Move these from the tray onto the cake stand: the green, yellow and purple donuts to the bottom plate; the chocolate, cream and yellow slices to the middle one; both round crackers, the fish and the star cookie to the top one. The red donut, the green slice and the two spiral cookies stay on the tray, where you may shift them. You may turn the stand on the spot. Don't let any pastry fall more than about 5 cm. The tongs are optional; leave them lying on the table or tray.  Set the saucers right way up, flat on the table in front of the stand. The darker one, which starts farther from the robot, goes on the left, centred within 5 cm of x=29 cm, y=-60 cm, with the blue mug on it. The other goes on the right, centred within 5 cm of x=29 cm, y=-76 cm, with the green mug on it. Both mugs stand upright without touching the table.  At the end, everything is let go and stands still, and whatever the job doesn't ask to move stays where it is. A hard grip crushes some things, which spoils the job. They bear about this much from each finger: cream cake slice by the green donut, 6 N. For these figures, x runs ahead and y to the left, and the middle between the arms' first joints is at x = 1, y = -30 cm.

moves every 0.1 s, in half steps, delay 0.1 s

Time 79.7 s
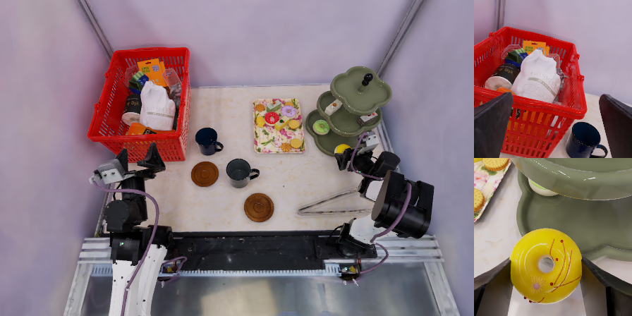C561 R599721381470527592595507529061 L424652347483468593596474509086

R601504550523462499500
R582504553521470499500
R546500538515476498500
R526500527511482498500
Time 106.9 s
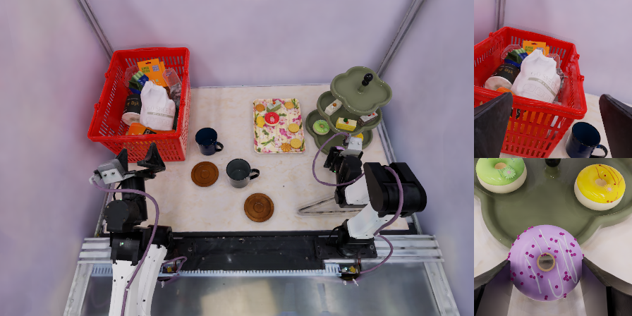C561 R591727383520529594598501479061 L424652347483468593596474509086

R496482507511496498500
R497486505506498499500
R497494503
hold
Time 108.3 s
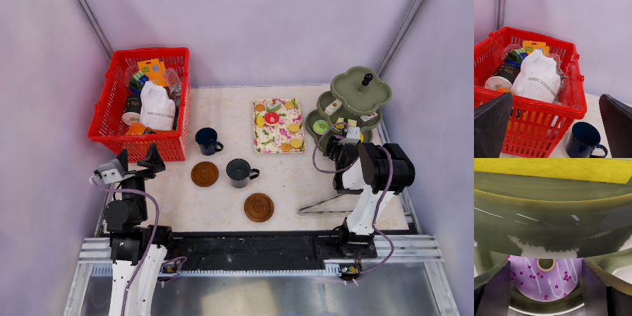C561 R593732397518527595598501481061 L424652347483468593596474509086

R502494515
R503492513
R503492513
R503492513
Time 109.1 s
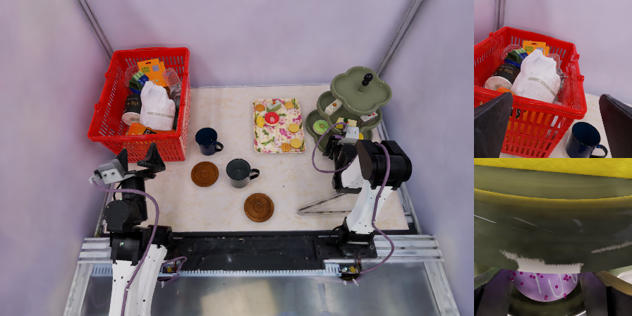C561 R593731399519525595598501480061 L424652347483468593596474509086

hold
hold
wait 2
R499500498500500500514
R499502498500500500511
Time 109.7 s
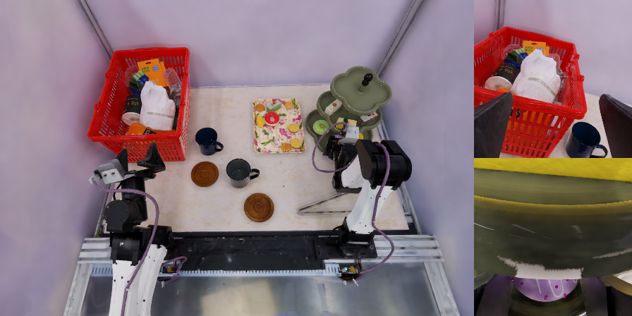C561 R593731399519525595598501480063 L424652347483468593596474509086

R500500498500500500509
R500502498
R500502498
hold
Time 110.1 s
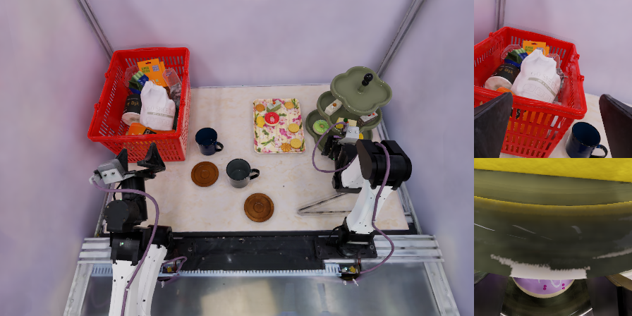C561 R593731399519524595598501481072 L424652347483468593596474509086

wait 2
R499496487
R497488477
R496486441498504501500
R493478412498506501500
R492484399492516500500
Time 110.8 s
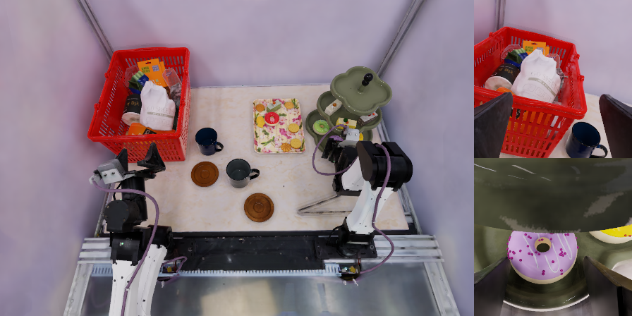C561 R593731393519527595598501481072 L424652347483468593596474509086

R491500401485524501500
R486516433475536502500
R483534453465548502500
R470530488460558503500
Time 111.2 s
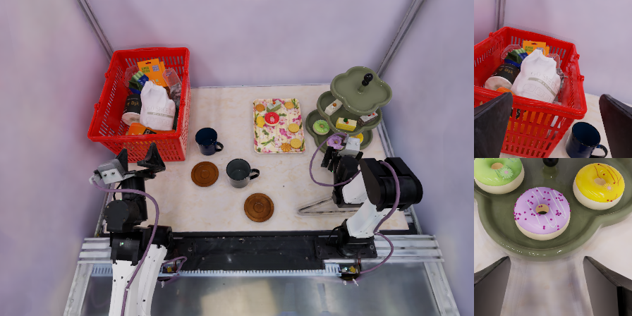C561 R589728383526531591596499473072 L424652347483468593596474509086

R457518514459566500500
R447506530462568503500
R448504526462566503500
R456520510458564502500
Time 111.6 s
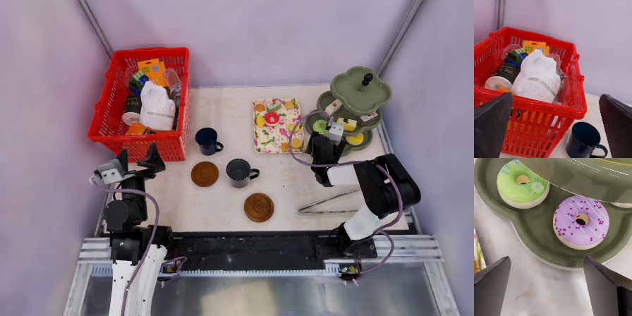C561 R574724396542541581588503453072 L424652347483468593596474509086

R463522499457560500500
R467514494461558499500
R467504492463556499500
R467498492466554498500
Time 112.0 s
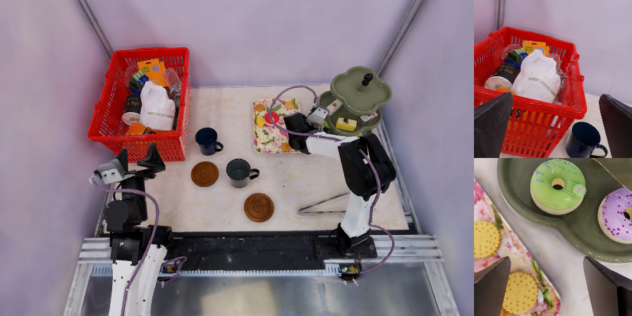C561 R563724406554555563575502434072 L424652347483468593596474509086

R467494492468550496500
R470492495472544495500
R474490496475538494500
R481488493479530493500
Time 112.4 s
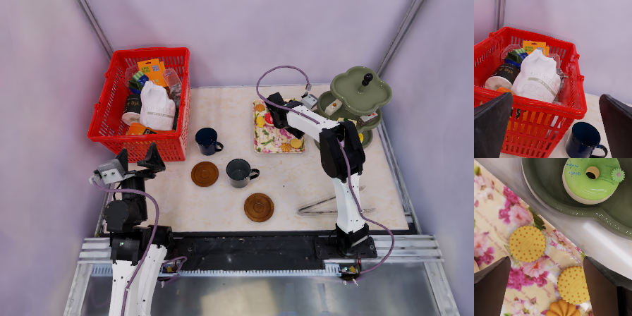C561 R553723416560564548560503420072 L424652347483468593596474509086

R483488492483522494500
R492494482485512492500
R493494480489506493500
R499496471490504491500
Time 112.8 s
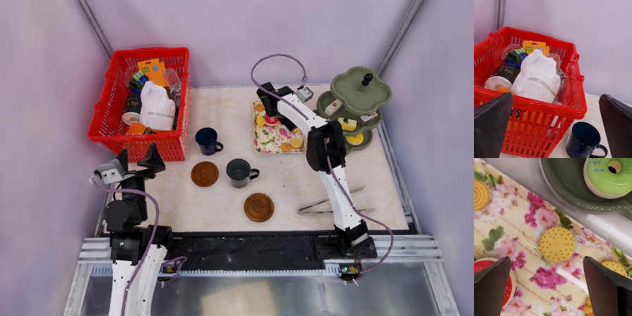C561 R549721422562565543553505416072 L424652347483468593596474509086

R501496471490502491500
R503498470490502489500
R503498470490500489500
R503500470490500489500
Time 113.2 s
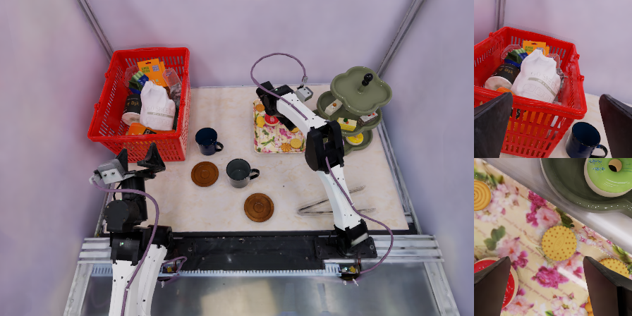C561 R549721422562566543553505415072 L424652347483468593596474509086

R503498470490500489500
R505498472490500489500
R508498477492500492500
R512498486494502492500
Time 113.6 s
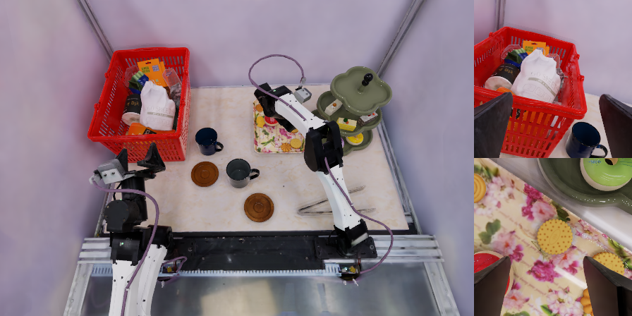C561 R548721419563566541553502415072 L424652347483468593596474509086

R514496493498502493500
R511496498
R508496502
R506496501
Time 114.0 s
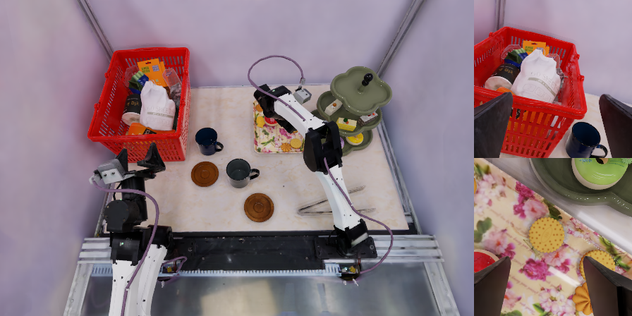C561 R549721418565565539553499415072 L424652347483468593596474509086

R503498503
R503498503
hold
hold
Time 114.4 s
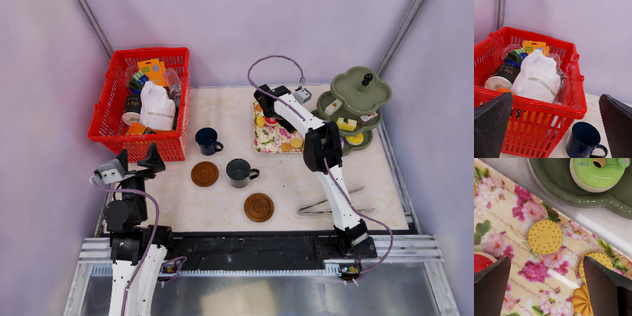C561 R549721418565565540553499415072 L424652347483468593596474509086

hold
R499510514503498503491
R500518525507498504491
R510542533505498503493
R522562538
R528572529
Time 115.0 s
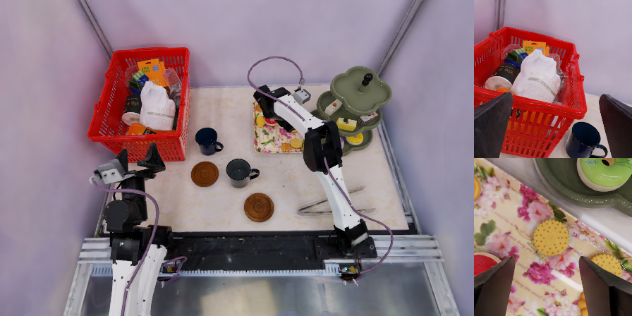C561 R549724420564564542553502415064 L424652347483468593596474509086

R528580519498500500500
R519568507494500499500
R506552501
R502532500
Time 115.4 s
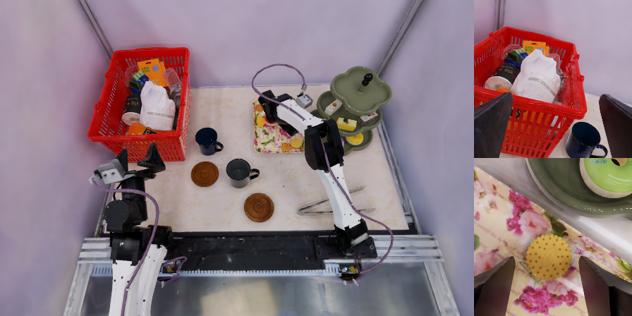C561 R553734422566564540552500415064 L424652347483468593596474509086

R502520499
R501508502
R501506504
R501506502
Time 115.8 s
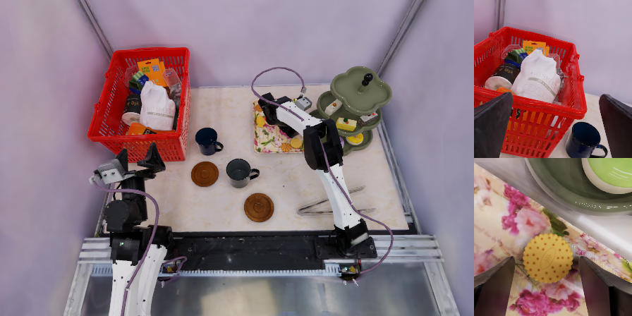C561 R553735421566564540552500415064 L424652347483468593596474509086

R502506500
R502506500
R502504500
R502504499
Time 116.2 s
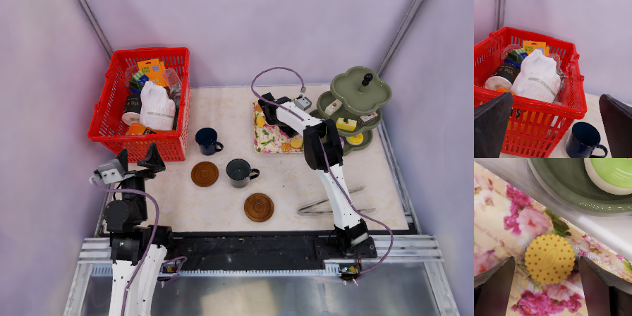C561 R553736422565564541553500415064 L424652347483468593596474509086

R502504499
R503504497
R501504496
R501504496
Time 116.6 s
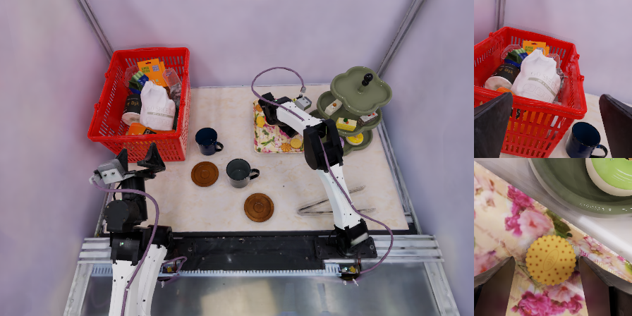C561 R553736422565564541553500415064 L424652347483468593596474509086

R500502498498500501476
R500500500500500500476
R498500500500500500482
R496500499500500500495
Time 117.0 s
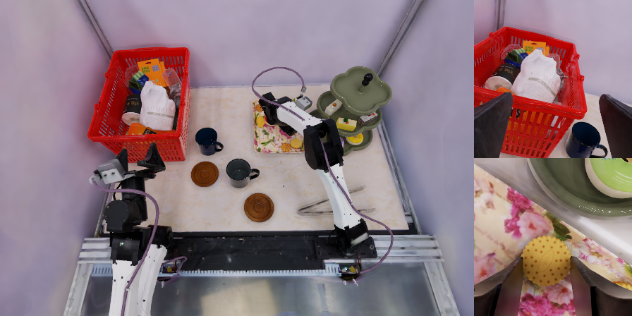C561 R554736422566564541553500415045 L424652347483468593596474509086

R496500499
R496500499
R496500499500500500506
R496500499
R496500499
R496500499
R496500501
R496500501
R496500501
R496500501
R496500501
R496500501
hold
R503488495497500497500
R509476488493500494500
R510440484494500492500
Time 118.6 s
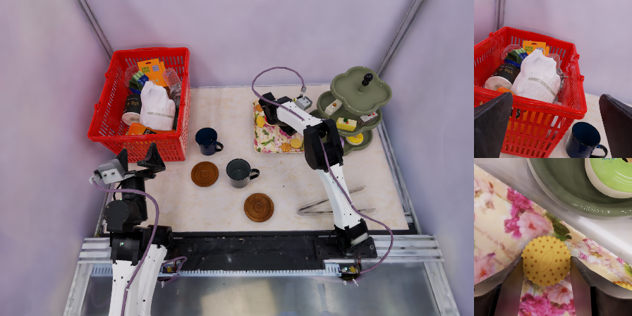C561 R554735422566564540553499415045 L424652347483468593596474509086

R510408484494498490500
R506374491500492492500
R505350497504486493500
R512326484503474495500
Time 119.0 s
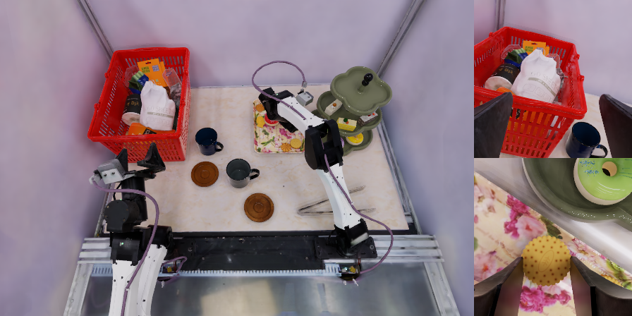C561 R555727421567564538554494416045 L424652347483468593596474509086

R516292477506462499500
R526270461506456501500
R533272450503452503500
R531292448501448504500
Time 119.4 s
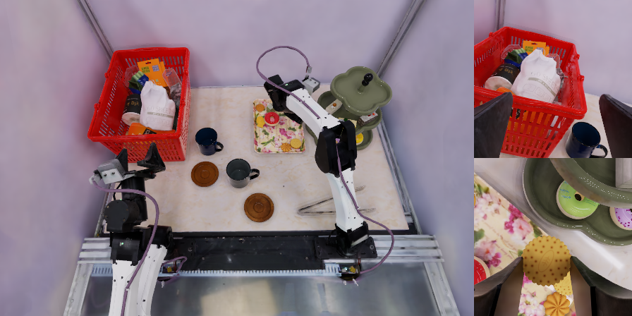C561 R557700415560564549567494426045 L424652347483468593596474509086

R534322445495446503500
R550340457495446503500
R562344466497444503500
R588362485501452504500
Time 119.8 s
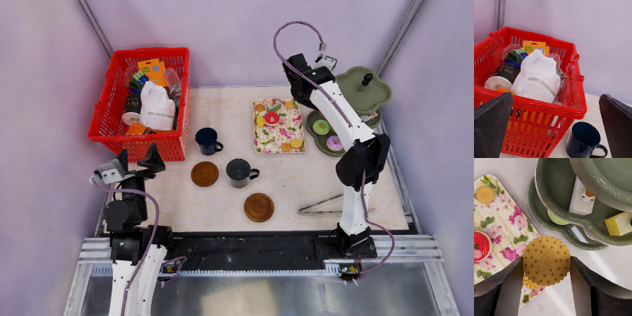C561 R563676409546567559582494443045 L424652347483468593596474509086

R609370502509460506500
R611404509511472505500
R603432515512482503500
R569452513514488503500
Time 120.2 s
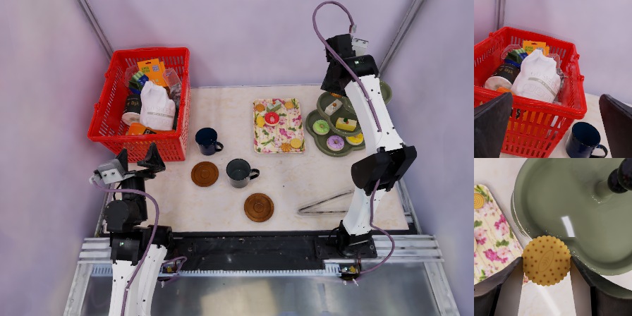C561 R582666409539569561587495450045 L424652347483468593596474509086

R544456513516492502500
R519454513518492502500
R506454510518494502500
R502454511520494501500
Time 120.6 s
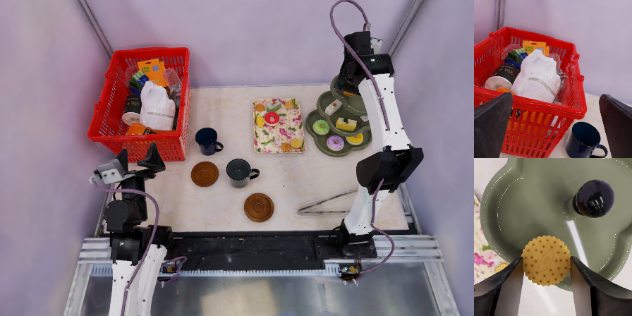C561 R588666409538570560587495451045 L424652347483468593596474509086

R502454511520494501500
R502454511520496501500
R502454509518496500500
R503458505516496502500
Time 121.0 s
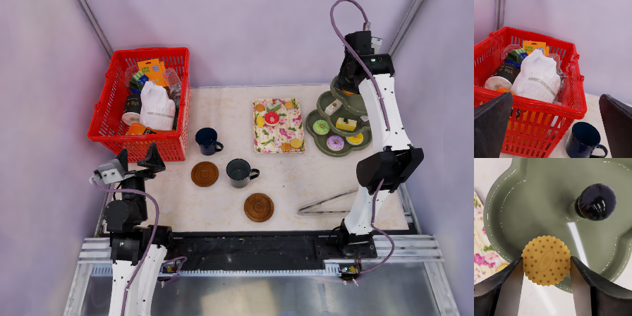C561 R588664410537569562588496452045 L424652347483468593596474509086

R503466503514498501500
R501478502510498500500
R500494502
R497508503
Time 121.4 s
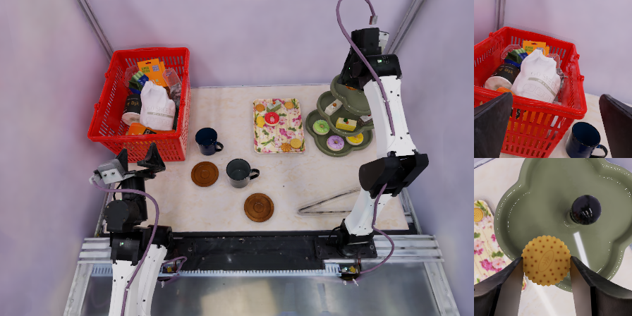C561 R588658410536564568588501453045 L424652347483468593596474509086

R497514503
R500512502
R500512502
R500512502
R500512502
R500510502
R500510502
R500508502
R502516519502500500500
R505520536506500501500
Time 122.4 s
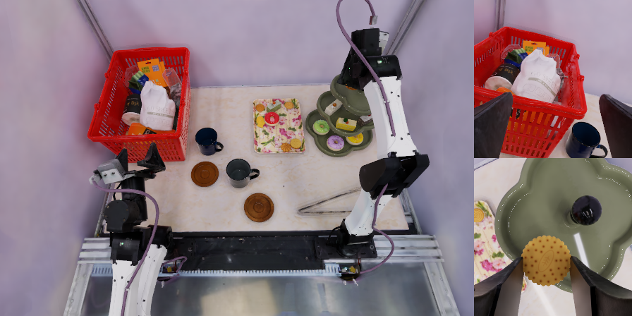C561 R588659411536564568589500454045 L424652347483468593596474509086

R512544542506500501500
R518558544506500501500
R517562525502500500500
R510548509500500500500
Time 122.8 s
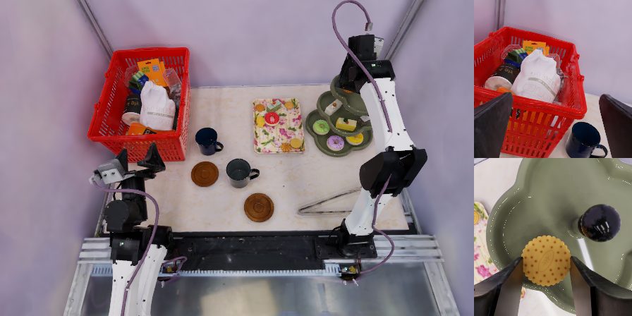C561 R590671415536567565588499453045 L424652347483468593596474509086

R505510505
hold
R503500495
R502500492
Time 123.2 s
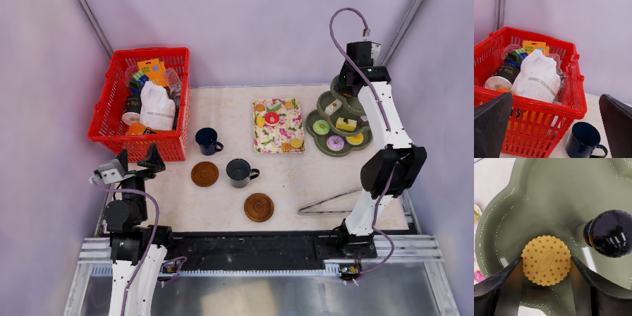C561 R590673416536565567588500453045 L424652347483468593596474509086

R502500490
R502500490
R502500490
R502500490
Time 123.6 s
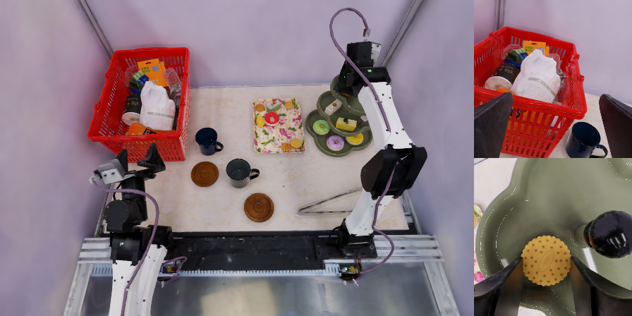C561 R590673416535564568588501453045 L424652347483468593596474509086

R502500490
R502500490
R502500492
R502500492
R501500494
R501500496
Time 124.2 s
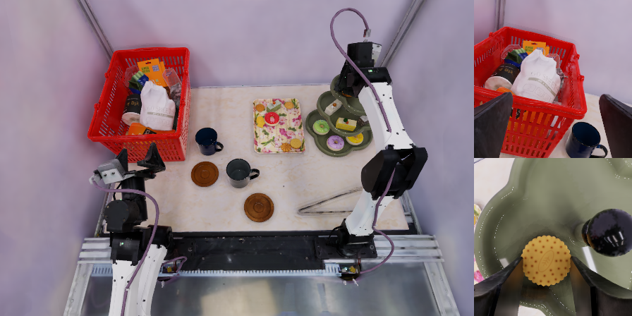C561 R590673416535565567589500454045 L424652347483468593596474509086

hold
hold
hold
R500500500500502500514
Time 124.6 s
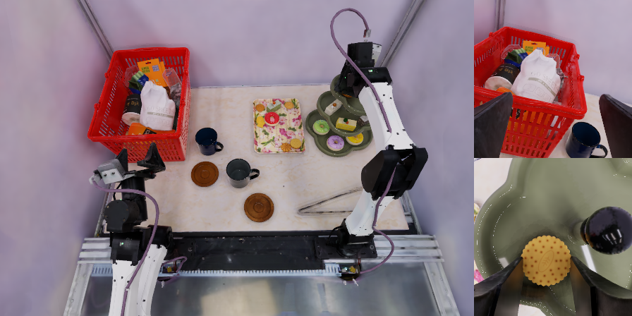C561 R591673415535565567589500454045 L424652347483468593596474509086

R500500500500502500511
R500500500500500500509
R495500503
R495500505
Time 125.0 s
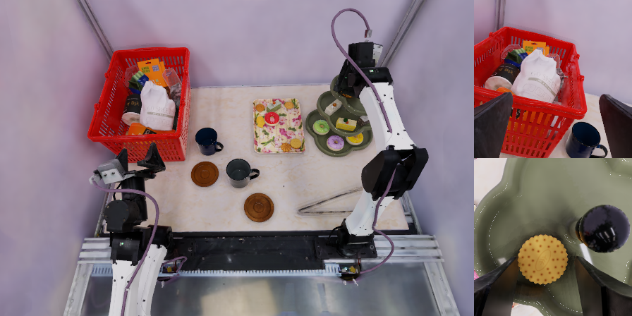C561 R591673415536565567588499453056 L424652347483468593596474509086

R495500503
R495500503
R495500503
R496494493496500501500
R498490483490502500500
R494462468490504500500
R491434463496506499500
R480430462504514501500
R470438462510524502500
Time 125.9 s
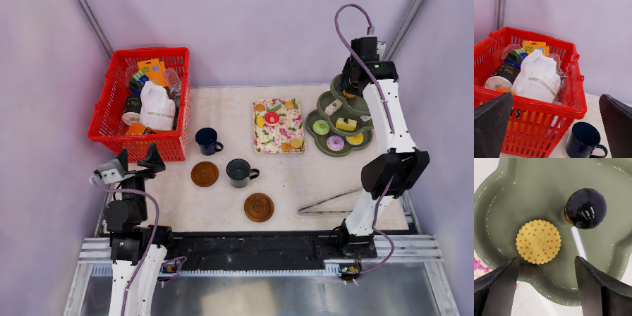C561 R590665409536568564588498453056 L424652347483468593596474509086

R449482465511536505500
R432512467513548505500
R417554476515550508500
R412586480512550509500
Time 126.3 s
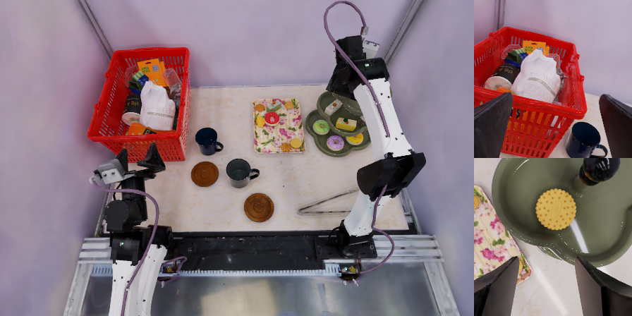C561 R577667403541569560582500443056 L424652347483468593596474509086

R422618491510546511500
R431624504512542511500
R439640514510540509500
R439652522508536508500
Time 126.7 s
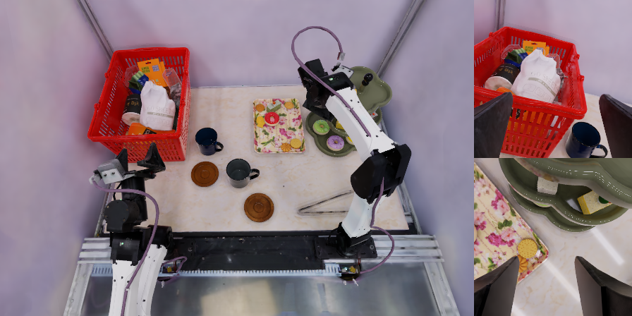C561 R565687398546574549573500432056 L424652347483468593596474509086

R441654523506534508500
R441648521504530507500
R452624519505526505500
R459606517505522505500
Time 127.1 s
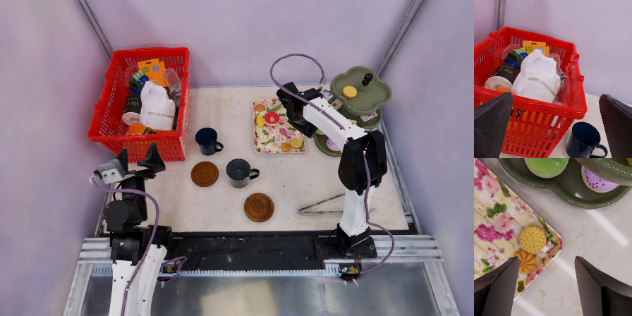C561 R556710398550577539565497424056 L424652347483468593596474509086

R471574516505516503500
R480552514504512501500
R486530513504508499500
R491518512506504499500
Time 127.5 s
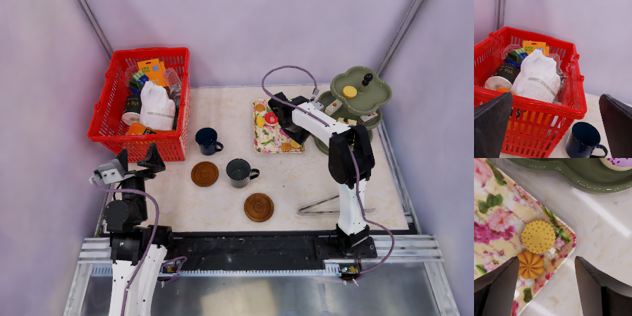C561 R553720398551578535561496421056 L424652347483468593596474509086

R491508512506504499500
R493504513508504500500
R493504511506504499500
R495504511506502499500
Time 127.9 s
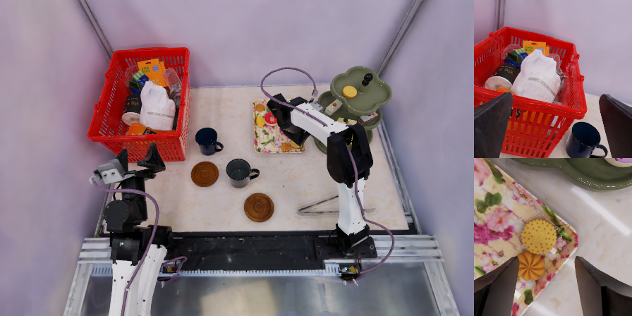C561 R553720398551578536560497420056 L424652347483468593596474509086

R495504511
R498504510
R500502508
R503500505
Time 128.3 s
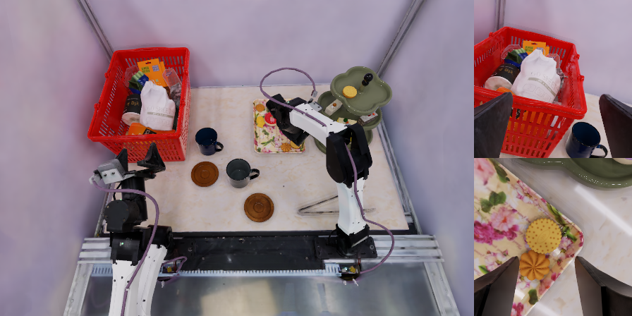C561 R552721399551578536560498420056 L424652347483468593596474509086

R503496505
R503494503
R503494503
R501494502
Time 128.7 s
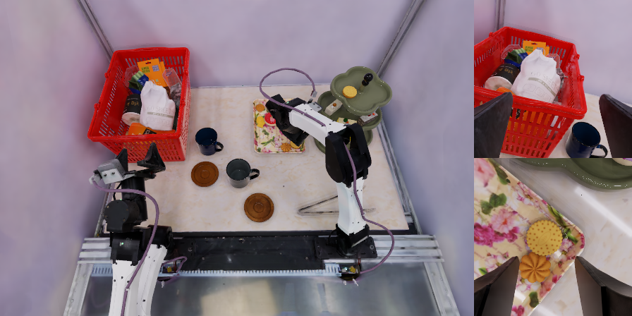C561 R552721399552577537560498420056 L424652347483468593596474509086

R501496502
hold
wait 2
R500508508501502502506
R498516516503504503506
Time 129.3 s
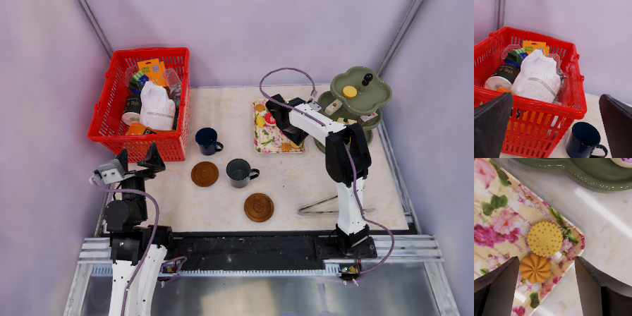C561 R552721399552577537560499420057 L424652347483468593596474509086

R500544525505506503505
R503568532503508503500
R507580522501508502500
R511578513498506500500
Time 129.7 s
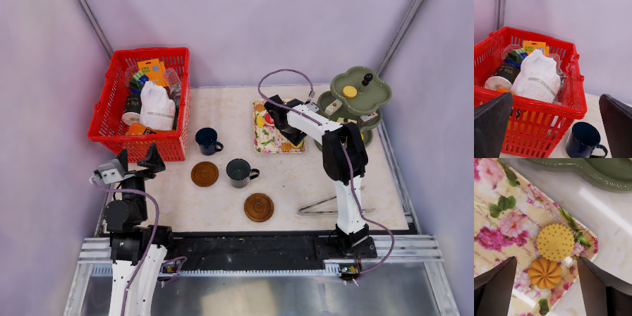C561 R550728403551577538559500419061 L424652347483468593596474509086

R518562500498506500500
R521548491496506499500
R519536488494504499500
R517526490494504499500
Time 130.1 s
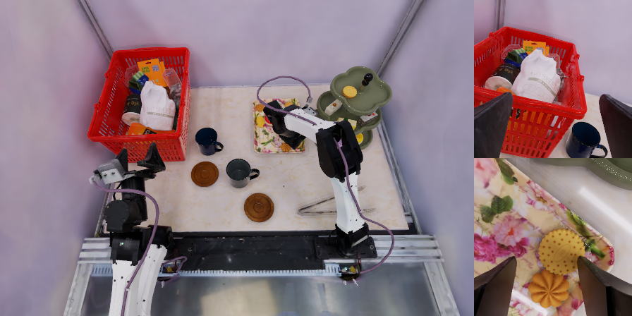C561 R551733404552577538559500419061 L424652347483468593596474509086

R517526490494504499500
R517526490494504499500
R517526490494504499500
R517526490494504499500
R515524489494504499500
R513524489494504501500
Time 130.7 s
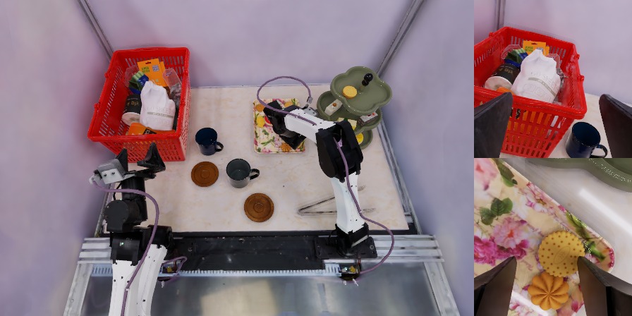C561 R551733404553576538558501419061 L424652347483468593596474509086

R511524488494504501500
R511524488494504501500
R511524488494504501500
R511524488494504501500
R511524488494502501500
R511524488494502501500
R511524488494502501500
R509524488493502502500
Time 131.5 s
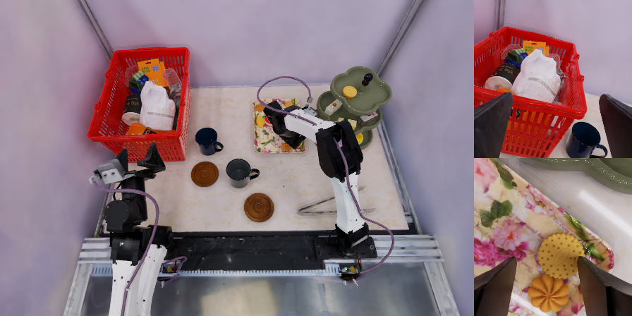C561 R552733404553575539558501419061 L424652347483468593596474509086

R509524488491502502500
R508524485491502502500
R503510495496502501500
R500496502500500500500
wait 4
R504488493492502500500
R505480487485502501500
R502472492489502502500
